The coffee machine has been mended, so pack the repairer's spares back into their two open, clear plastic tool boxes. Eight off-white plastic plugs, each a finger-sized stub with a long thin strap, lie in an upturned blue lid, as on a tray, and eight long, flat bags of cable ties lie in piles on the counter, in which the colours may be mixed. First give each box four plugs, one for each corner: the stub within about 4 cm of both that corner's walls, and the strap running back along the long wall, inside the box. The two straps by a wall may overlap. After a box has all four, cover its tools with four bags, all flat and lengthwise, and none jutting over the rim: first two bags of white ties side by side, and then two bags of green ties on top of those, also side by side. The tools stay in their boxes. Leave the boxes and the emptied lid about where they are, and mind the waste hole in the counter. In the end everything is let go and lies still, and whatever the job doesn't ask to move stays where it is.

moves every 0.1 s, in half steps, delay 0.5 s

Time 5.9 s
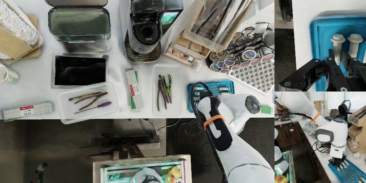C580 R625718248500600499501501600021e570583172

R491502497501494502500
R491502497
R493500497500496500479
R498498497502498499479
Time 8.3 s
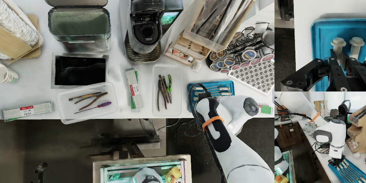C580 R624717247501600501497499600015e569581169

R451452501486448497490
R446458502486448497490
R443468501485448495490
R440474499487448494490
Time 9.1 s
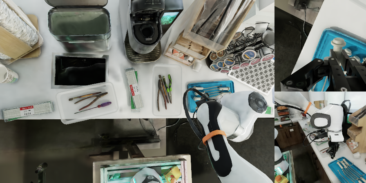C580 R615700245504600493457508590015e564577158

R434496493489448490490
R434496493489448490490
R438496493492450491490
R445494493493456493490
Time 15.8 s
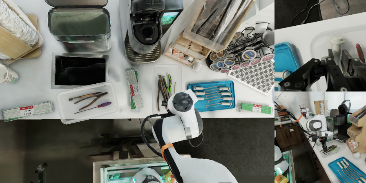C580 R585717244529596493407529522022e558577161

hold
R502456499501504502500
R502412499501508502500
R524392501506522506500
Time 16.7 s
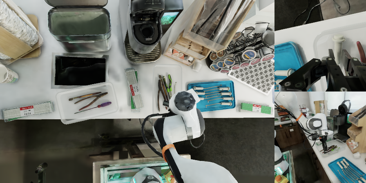C580 R586712244529595493408530526021e558576158

R586504511510538508500
R586510518512540507500
R587514524513540506500
R590516525515540505500
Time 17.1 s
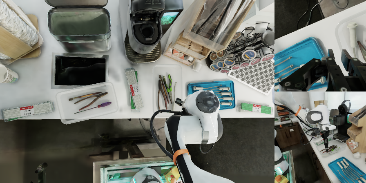C580 R596700244526596494414526544021e558575149

R593516525515540505500
R596514526514540503500
R596514526516542502500
R597514528514542500500
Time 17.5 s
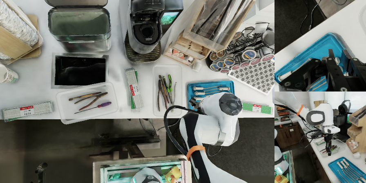C580 R612698243522597494425521563021e561575151

R597514528514542500500
R598514527514540500500
R601514527515540497500
R603514526515540497500
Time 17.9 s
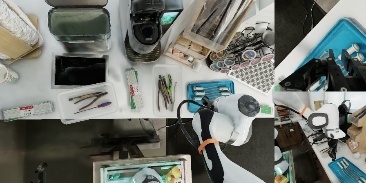C580 R624699244520598496437516576021e563576155

R603518526514542496500
R603520526514542496500
R574520526509530496500
R569524525509528496500
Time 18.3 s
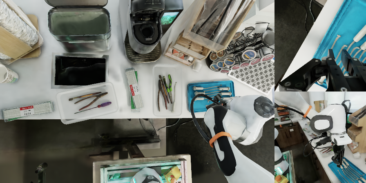C580 R638699245520598498454512588021e567578161

R561526524509526496500
R562526522509526496500
R548522519508518497500
R543524518507516496500
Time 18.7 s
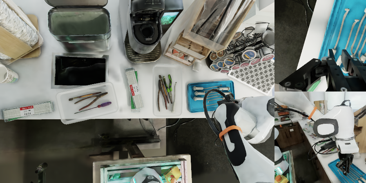C580 R652700246522598499473507596021e571580166

R535526518507514496500
R533526517507514496500
R531524515506512498500
R529522515506512498500
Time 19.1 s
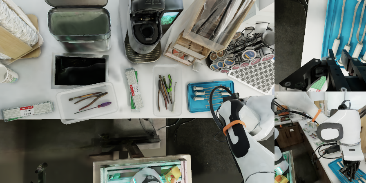C580 R660703247523597499485504599021e574583171

R529520515505512497500
R529520515505512497500
R527520516505510497500
R523516514505508497500
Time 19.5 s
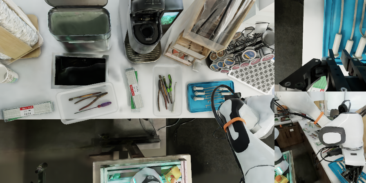C580 R663705247524597499491503600021e576585174

R519512514505504497500
R515508512
R512506511
R512504511
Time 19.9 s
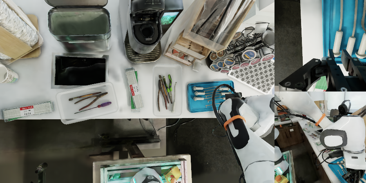C580 R666707247525597499497502600021e577586176

R511504510
R508504509
R505504508
R502504506
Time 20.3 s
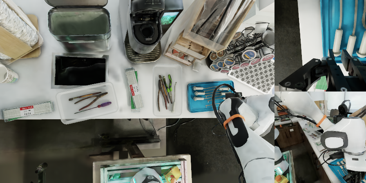C580 R667709248526597499498502600021e577587177

R501502504
R498500501
hold
hold
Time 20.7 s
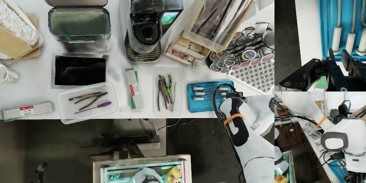C580 R669709249526596500500500600021e578588178

hold
hold
hold
hold
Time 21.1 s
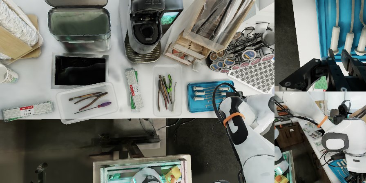C580 R669709249527596500500500600021e578588179

hold
hold
hold
hold
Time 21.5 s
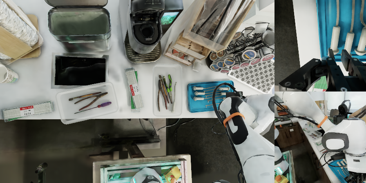C580 R669709249527596500499500600021e578588179

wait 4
R499514498499502503500
R501526497
R503536498
R503534498
R507534500
R508532502
R507532503
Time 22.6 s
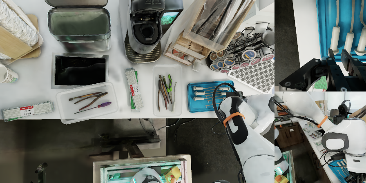C580 R669710249526597501499500600021e578588179

R507530503501502497500
R507530503
R506530501
R504528502
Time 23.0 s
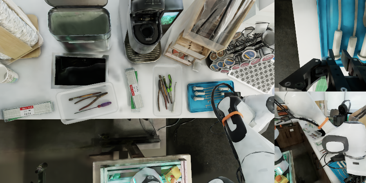C580 R668713249525597500500500600021e578590181

R504522502
R504516502
R504512502
R504510502
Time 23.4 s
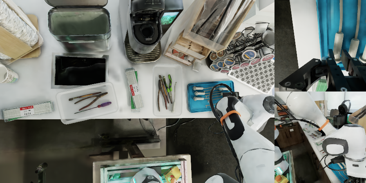C580 R669716249526597500500500600021e579591182

R504510502
R501508502
R501504502501502502479
R499502503501500502479
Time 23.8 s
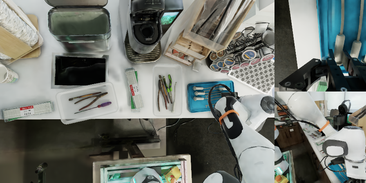C580 R669718249526597499499501600021e579592183

R499500503501500502483
R499498503500500500485
R499498503500500500485
R498498501500500500485
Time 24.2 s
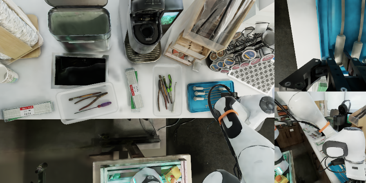C580 R669719249526596500500500600020e580592184

R497480502
R497462502
R479424509500490500490
R462392511501482502490
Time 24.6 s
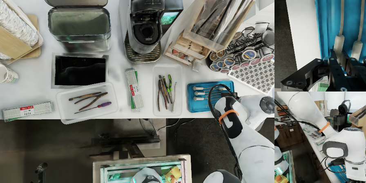C580 R669719249526597500501500600015e580592183

R433384515501470502490
R412390515502462503490
R397422510502460503490
R392450506499460503490
R392474503499460503490
R396486506501460502490
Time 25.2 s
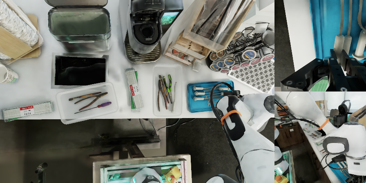C580 R667709253527596504495497600015e578589179

R399492511503460501490
R401494512503462501490
R400494515504462502490
R401492517505462504490
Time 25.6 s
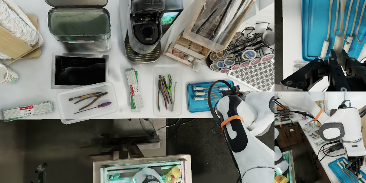C580 R656700258525596511480494598015e573583172

R402492518507462503490
R404492517507462503490
R404492517507462503490
R403492516505462504490
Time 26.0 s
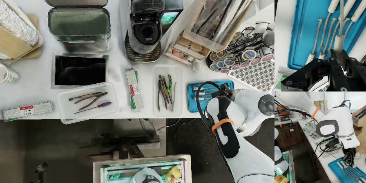C580 R642699263522596516463493593015e569581168

R404492517504464502490
R404492517504464502490
R405494519507464503490
R405494519507462503490
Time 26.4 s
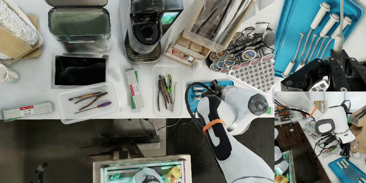C580 R628699268516596522448490585015e567580166

R407494518505462504490
R408494517504462502490
R409494518504462502490
R409494518504464502490
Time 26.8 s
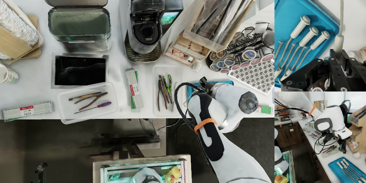C580 R614699273510596526435487575015e564579166

R409494518505464504490
R409494521503464505490
R410494523503462505490
R412494526502462503490
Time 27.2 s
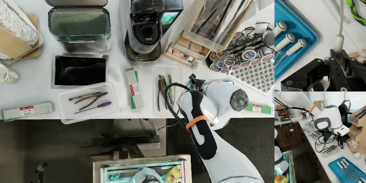C580 R599699279502595530422483560015e562579166

R411498529501462504490
R413502531501462504490
R414514532499464506490
R418526532499466506490
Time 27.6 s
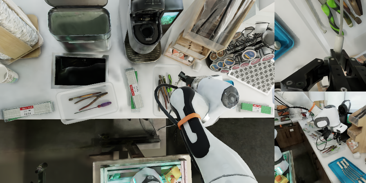C580 R585699283495594532414480546015e560579167

R443524523498474504490
R463538517497482502490
R480544513498490501490
R485548510498492501490
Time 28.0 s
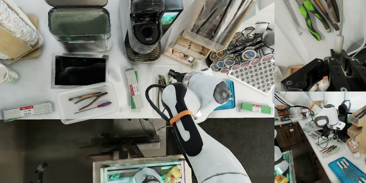C580 R573698287489594533408477533015e558579168

R490536511
R492532513
R492526513
R492524513
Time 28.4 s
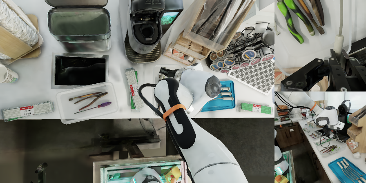C580 R565702289484594531406476523015e558581172

R493522512
R495516510
R497516509
R498518508
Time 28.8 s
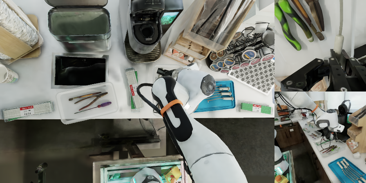C580 R563708290482594529406475522015e558583176

R498520508
R499518506
R500512507
R500506507
